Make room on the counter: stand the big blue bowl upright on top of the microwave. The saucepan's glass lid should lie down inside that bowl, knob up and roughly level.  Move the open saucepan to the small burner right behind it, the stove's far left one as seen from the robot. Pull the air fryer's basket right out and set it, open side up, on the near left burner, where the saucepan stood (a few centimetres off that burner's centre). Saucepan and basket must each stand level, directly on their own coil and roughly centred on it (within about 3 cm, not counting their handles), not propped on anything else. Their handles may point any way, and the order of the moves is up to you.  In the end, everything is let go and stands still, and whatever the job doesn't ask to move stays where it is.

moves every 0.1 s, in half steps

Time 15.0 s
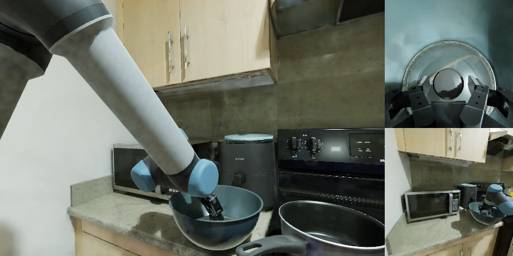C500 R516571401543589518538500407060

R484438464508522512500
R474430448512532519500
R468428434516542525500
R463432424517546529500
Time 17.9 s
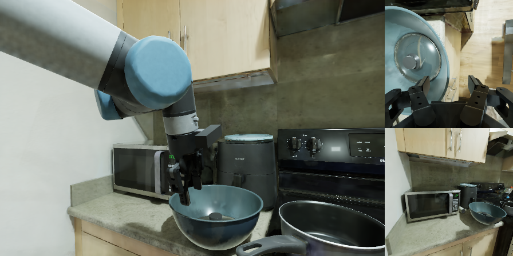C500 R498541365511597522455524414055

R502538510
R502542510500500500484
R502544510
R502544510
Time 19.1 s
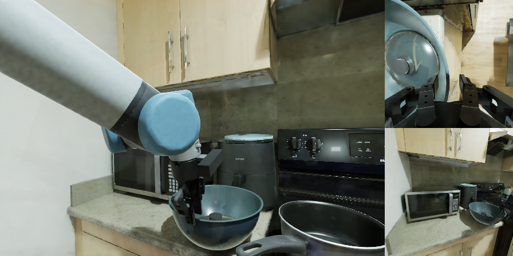C500 R499556368511597522455525414034

R502546510
R502546510
R502546510
R500540508
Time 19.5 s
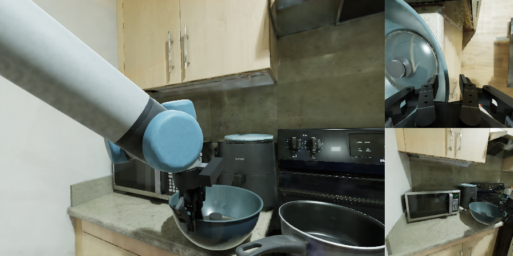C500 R499561370511597522455525414034

R502534507
R500524506499500499466
R500516503499500499466
R499510501499500501466
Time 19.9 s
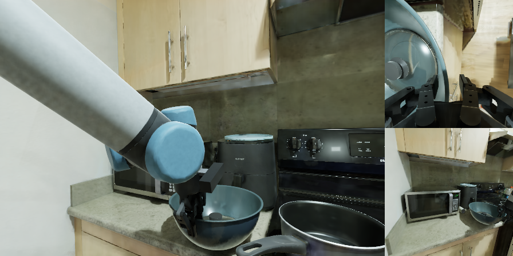C500 R500564370511597522455525414029

R499508501
R499506501499500501476
R499504501499500501489
R500502500500500500494
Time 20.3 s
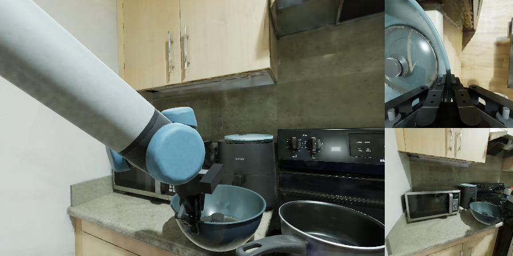C500 R499564370511597522455524414006

R500502500500500500494
R500502500500500500494
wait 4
R496474496
R494446492
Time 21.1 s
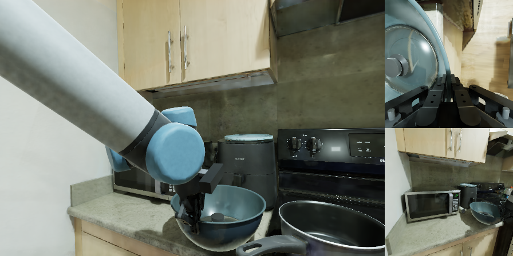C500 R499564370511597522455524414006

R487404491
R482368490
R471344496500498500494
R463330502
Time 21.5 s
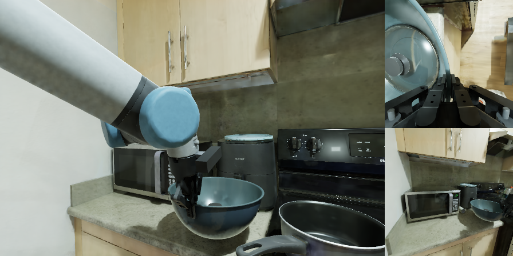C500 R497551369510597521455523414006

R451326510501494499494
R459364509
R453366514500494497494
R448364516500494497494
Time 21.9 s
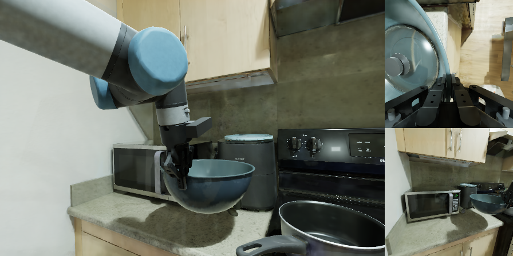C500 R492534370509597521457523413006

R440350519500494497494
R435338522501494499494
R447370517
R446368519
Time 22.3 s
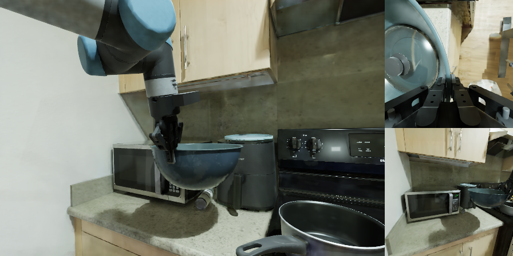C500 R485518372509597521459523412006

R444364517503496497494
R439352520503494497494
R433340521503494497494
R429332522503492497494
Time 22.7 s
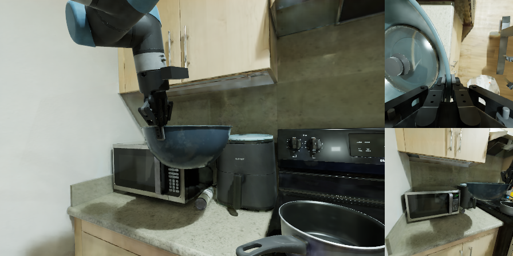C500 R478502375509597521461523411006

R446368516501494499494
R461406511
R478444507
R489468503
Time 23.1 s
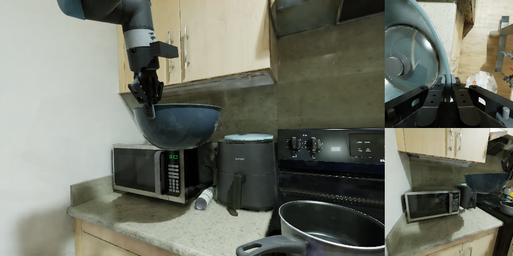C500 R472490376508597522462523410006

R496482502
R499488501
R499492501
R500496500
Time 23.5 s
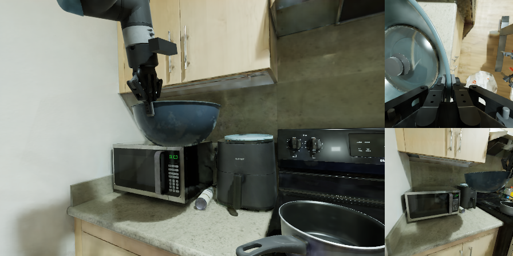C500 R472488376509597522463524410006

hold
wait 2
R502498507
R507488525
R514476553500498500494
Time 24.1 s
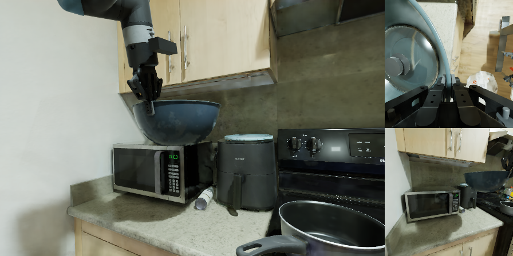C500 R472487377509597522463524410006

R522462587500496500494
R527450626500492500494
R529446663500490500494
R525448697500488500494
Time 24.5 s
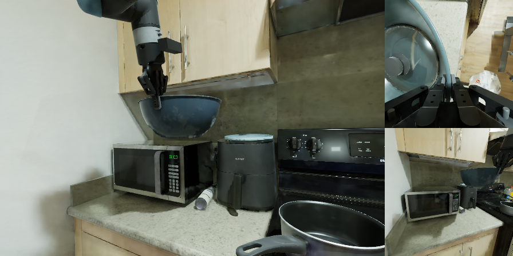C500 R475481391509597522465524409006

R517458730500488500494
R504472753500488500494
R497486701500490500494
R483500711499490501494
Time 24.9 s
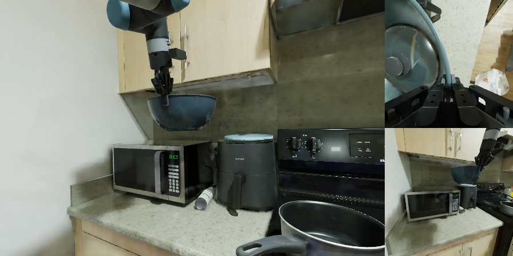C500 R477477418508597523470524408006

R468516718499490501494
R451532735499488501494
R433550743500488500494
R441546689500490500494
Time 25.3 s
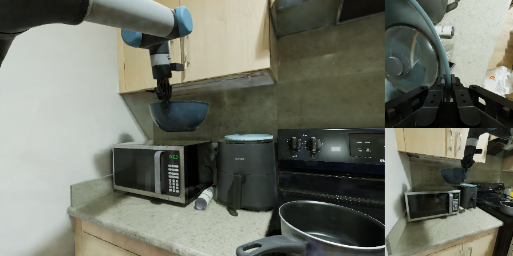C500 R472479445506597523474524407006

R432556678500492500494
R427560660500492500494
R423564649499492499494
R428562629499492499494
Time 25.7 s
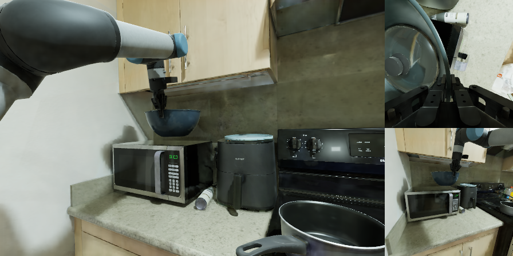C500 R464485465506597524477525406006

R442552598
R460536563
R475524537
R487514518
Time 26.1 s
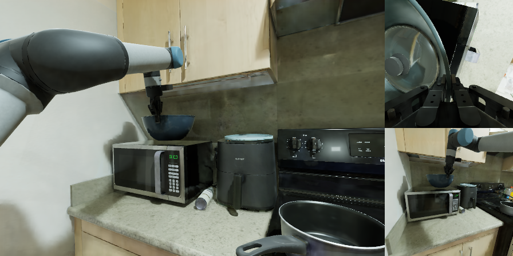C500 R458490474506597524479524405006

R495508509
R497506503
R499506501
R499504501
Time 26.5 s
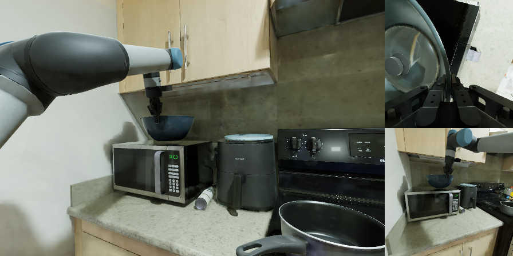C500 R458491475506597524479524405006

hold
hold
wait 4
R501510499
R501520499
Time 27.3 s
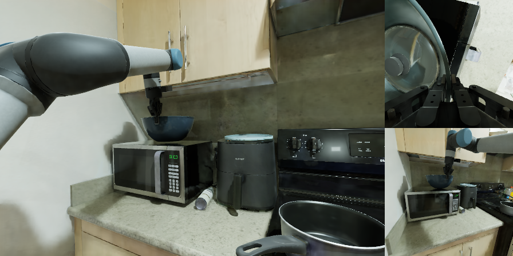C500 R457492475505597523479524405006

R501524499
R501524499
R501514499
R501510499
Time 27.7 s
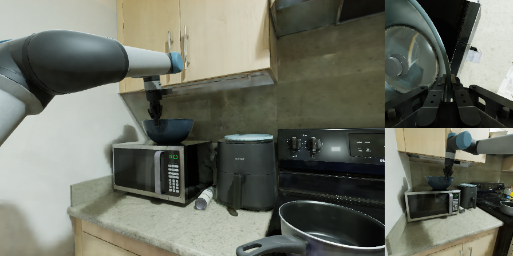C500 R457494475506597523479524405006

R500504497501500501534
R500504497499500501534
R500506497499500501534
R500504497499500501534
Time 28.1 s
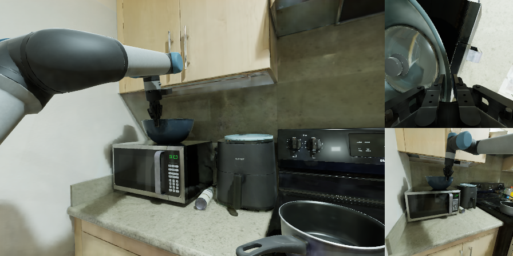C500 R457494475506597524479524405020

R500506497499500501527
R501504499499500501513
R501504499
hold
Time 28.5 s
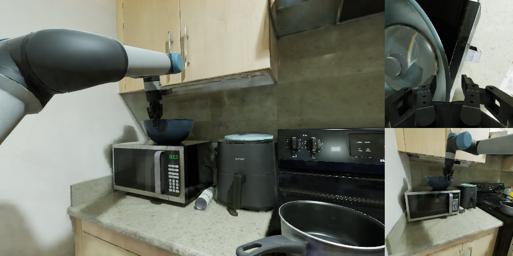C500 R457495475505597523479524405040

hold
hold
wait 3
R498472493
R498444485
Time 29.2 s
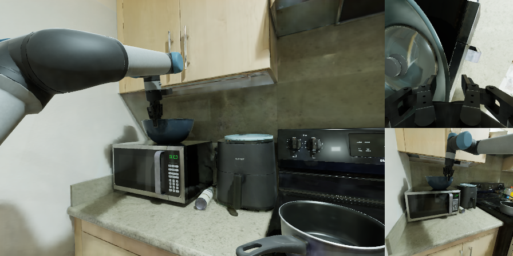C500 R457494474505597523479524405040

R496416453496490499500
R494396425493482499500
R494392393489470498500
R491390369486462498500
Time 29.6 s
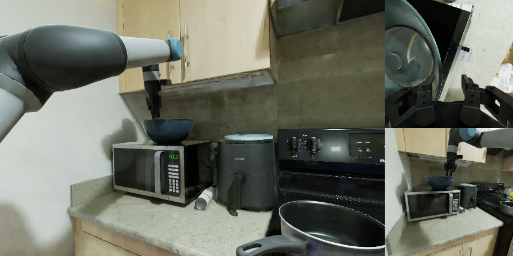C500 R457484467504598520486521403040

R492392353484456497500
R492416383489466498500
R492418377489464498500
R492440413491474498500
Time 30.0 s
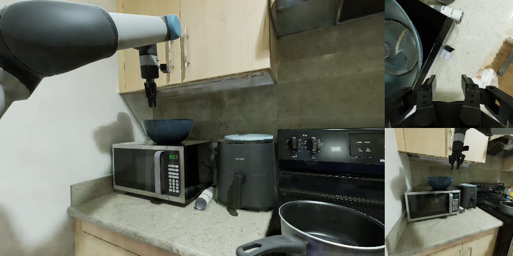C500 R456473452502599515501515401040

R494458438493482499500
R497474462496488499500
R497484479
R498488487
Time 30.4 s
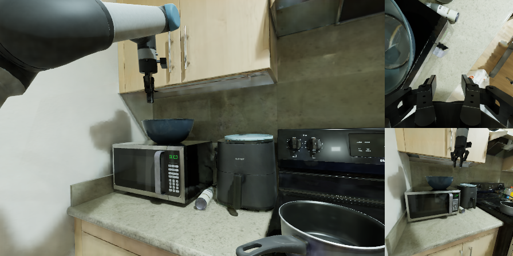C500 R456470447501599513508512401040

R500490492
R500490494
R500494497
R501496499
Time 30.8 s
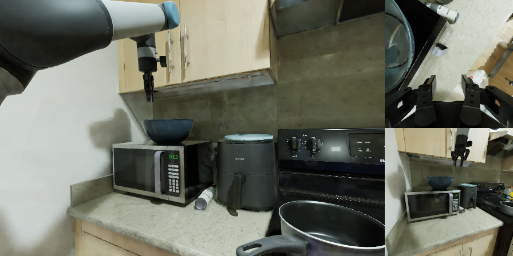C500 R456469446501599513509512401040

hold
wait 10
R507506501
R534518501499498499500
R575538497499494499500
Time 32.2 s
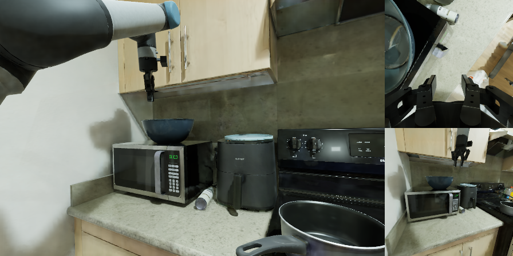C500 R457469446502599513508513401040

R624560490496490496500
R673584478494486495500
R719608460493480493500
R681588460494484495500
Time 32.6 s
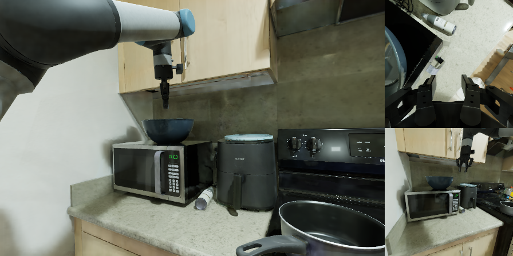C500 R476479444503599510514510401040

R706604441494480495500
R728620417491478495500
R684596426493482496500
R708616399491480495500
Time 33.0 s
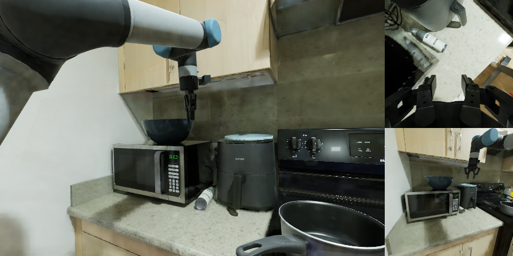C500 R501492436504600507522506403040

R722634369490478496500
R678608388491482498500
R692626358491478498500
R693636332490476499500
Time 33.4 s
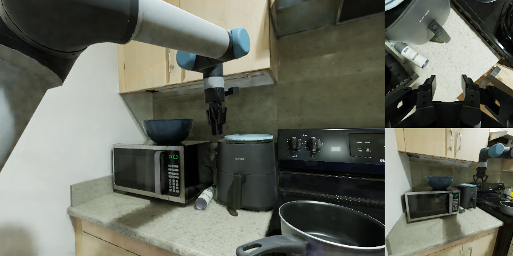C500 R525508422504600504530502405040

R651608359493480499500
R654620334492478500500
R644626318492478500500
R610598354493482502500
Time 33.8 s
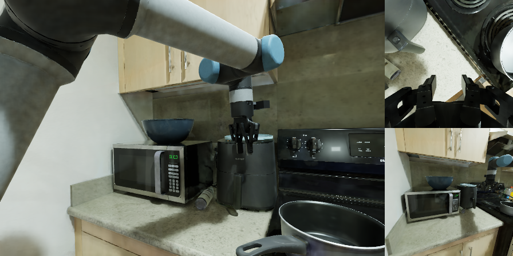C500 R544523403504600501538499408040

R603602340493482502500
R590600339495482503500
R582598340495482503500
R567586353495484503500
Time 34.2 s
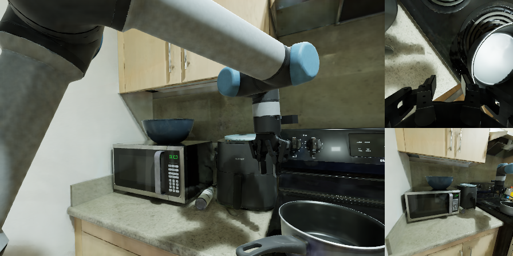C500 R556536384502600498545497411040

R549566385496488502500
R530540422497492500500
R516522455
R507508477
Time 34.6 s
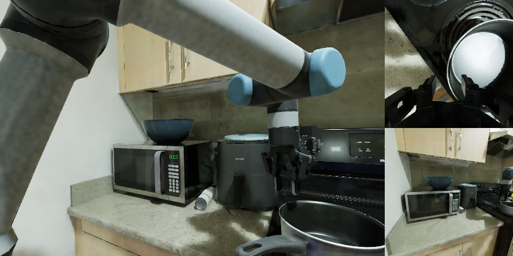C500 R560542373501600497548497413040

R504500490
R503498494
R500496497
R501496499
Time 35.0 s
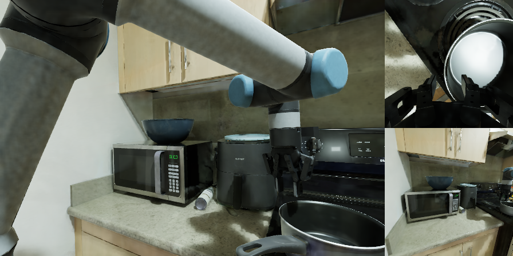C500 R561543372502600497549496413040

R500496500
hold
hold
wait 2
R501510501500500500494
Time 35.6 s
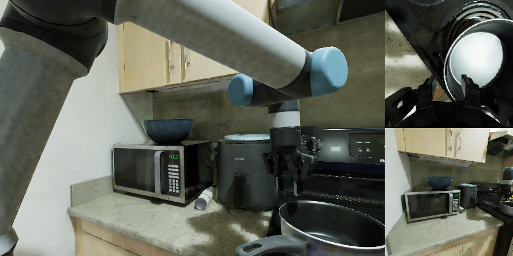C500 R561542372502600497549496413040

R501520501500500500494
R504530501500500500494
R504540501
R504546501
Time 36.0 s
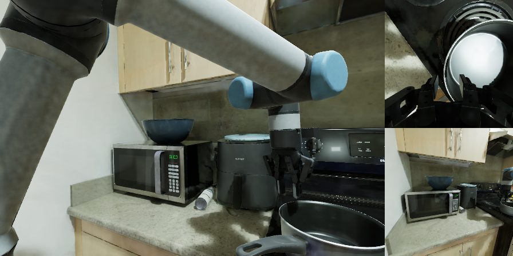C500 R561544372503600497549496413034

R504550501
R504550501
R506550500
R503542500
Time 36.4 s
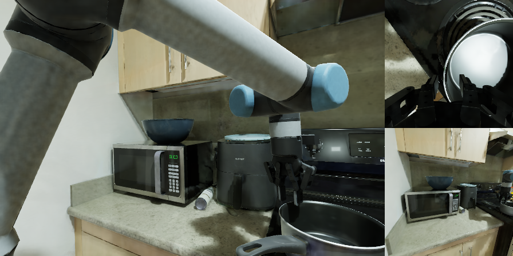C500 R562549372503600497549496413034

R503540500
R503538500
R503536500
R503536500
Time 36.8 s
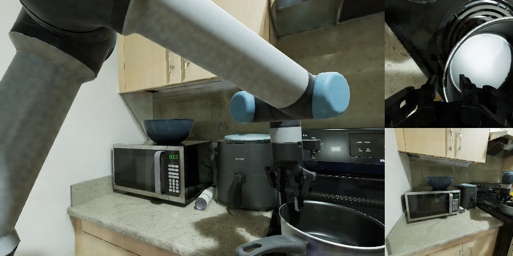C500 R562552373503600497549496413034

R501534499
R501528499500500503466
R501522499500500503466
R501516499500500503466
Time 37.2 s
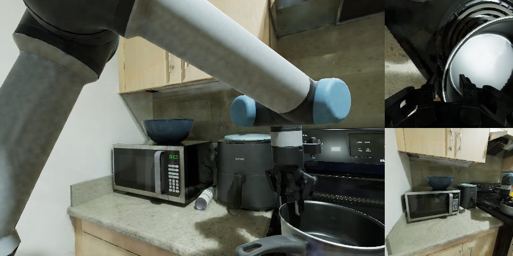C500 R562554372503600497549496413029

R501514499
R500512500499500501476
R500512500499500501487
R500512500499500501487
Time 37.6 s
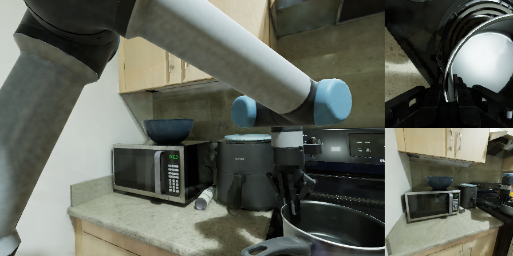C500 R562555372502600497549496413013

R500512500499500501487
R499512501
R499512501
R499512501
R499512501
R499486501
R499460501
R499460501
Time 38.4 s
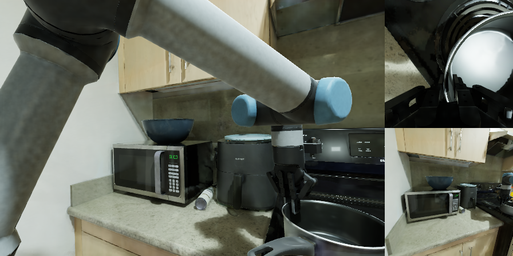C500 R562553372502600497549496413013

R499464501
R499476501
R499486501
R499494501
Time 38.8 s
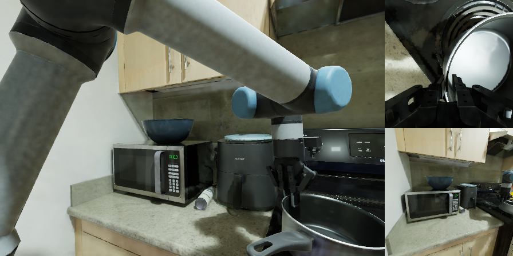C500 R562549372502600496549496413011

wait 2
R500504503
R500504503
R499504501
R500504500
R500504500
R500504500
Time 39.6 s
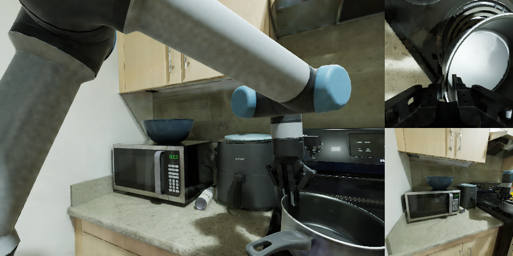C500 R562549372502600497549496413011

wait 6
R499508499
R499512499
R500514500
R500516500
R501514499
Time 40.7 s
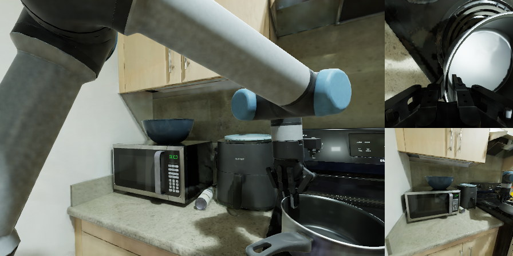C500 R562551372502600497549496413011

R501514499
R501512499
R501512499
R501512499
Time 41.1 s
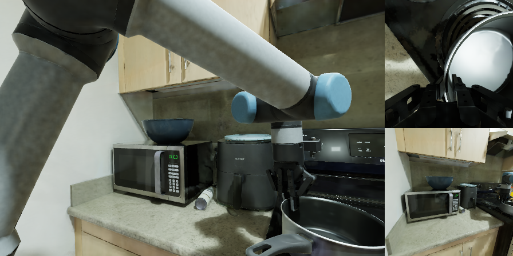C500 R562553372502600497549496413011

R501510499
R501510499
R501508499
R501508499
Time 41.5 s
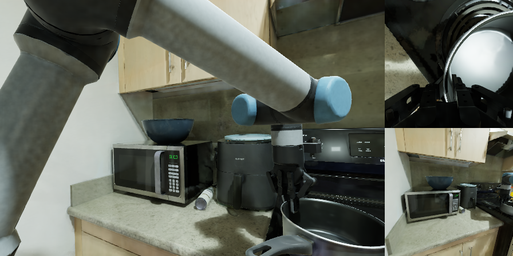C500 R562554372502600497549496413011

R501508499
R501506499
R501506499
R501506499
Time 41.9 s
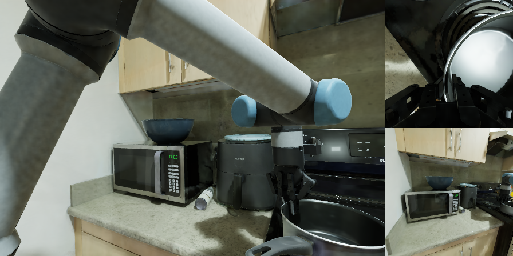C500 R562555372502600497549496413011

R501506499
R501506499
R501506499
R501504499
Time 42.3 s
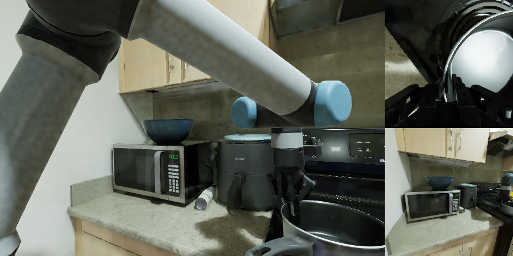C500 R562556372502600497549496413011

hold
hold
R501502499500500500524
R501502499500500500524
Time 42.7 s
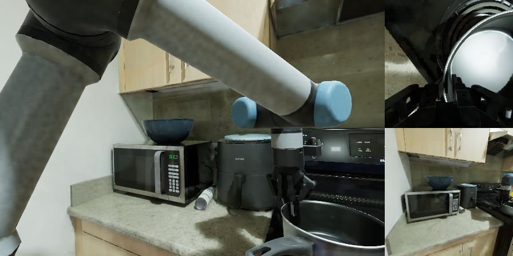C500 R562556373502600497549496413010

R501502499500500500524
R501502499500500500524
R501502499500500500519
hold
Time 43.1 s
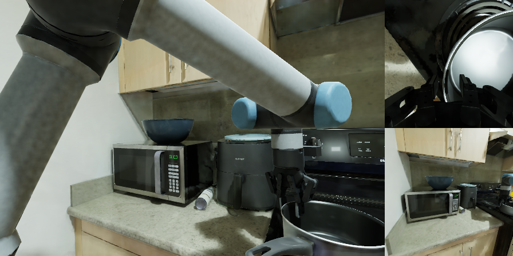C500 R562556373502600497549496413034

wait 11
R499504501
R500508503
R500512503
R500516506
R500514506500500500466
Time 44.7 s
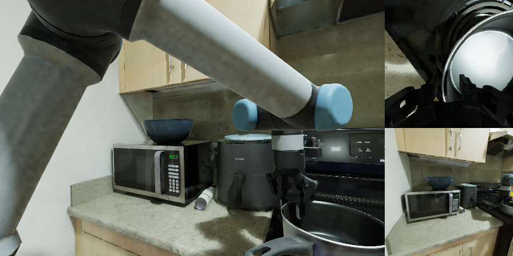C500 R563557372502600497549496413034

R499512504500500500466
R499508504500500500466
R497506503
R497504503500500500475
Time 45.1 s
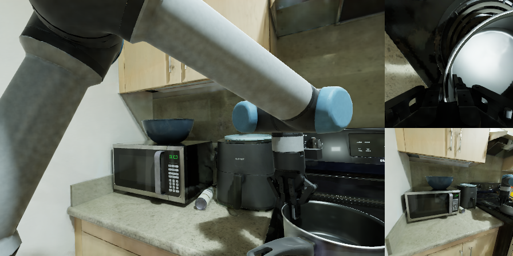C500 R563558373502600497549496413011

R497504503500500500488
R497502503500500500490
R499502501500500500490
R499500501500500500490
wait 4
R500474500
R500448500
